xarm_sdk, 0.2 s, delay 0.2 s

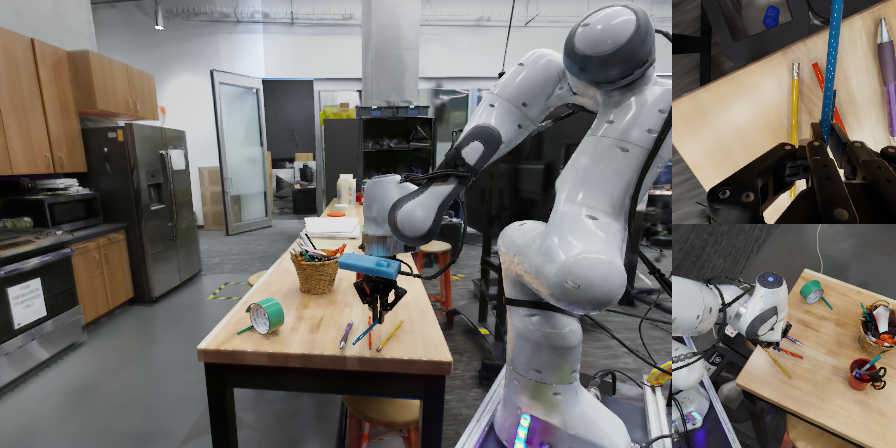R 338 -14 57, 1 2 -100, 99 13 2, 10. Camera -63 636 440, 62 -76 -19, -78 -63 -1
arm.set_servo_cartesian([337.8, -14.5, 56.5, 179.1, -0.8, 97.2])
arm.set_gripper_position(100)

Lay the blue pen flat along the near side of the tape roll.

arm.set_servo_cartesian([406.4, 10.1, 52.1, 180.1, 0.1, 94.8])
arm.set_gripper_position(0)
